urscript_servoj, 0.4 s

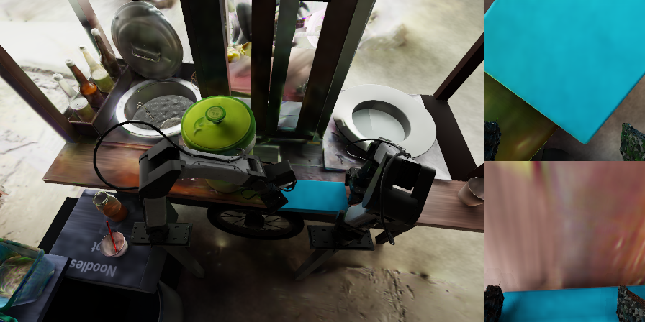R joints -26 77 38 -57 -5 68, 156 -367 27, -5 13 -99, -100 7 6, 77. L joints -75 106 73 -39 -6 -18, 122 -80 58, 18 -27 -95, -84 -55 0, 81. Camera -251 -3 855, 55 4 -83, 3 -100 -3
servoj([-0.4463, 1.3458, 0.6708, -0.9906, -0.0927, 1.1844]) # right
rq_move(46) # right
servoj([-1.3141, 1.8532, 1.2814, -0.6814, -0.1125, -0.3102]) # left
rq_move(36) # left

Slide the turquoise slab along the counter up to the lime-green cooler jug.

servoj([-0.4360, 1.3215, 0.6610, -0.9704, -0.1150, 1.2102]) # right
rq_move(42) # right
servoj([-1.3065, 1.8665, 1.3099, -0.6677, -0.1298, -0.3250]) # left
rq_move(39) # left
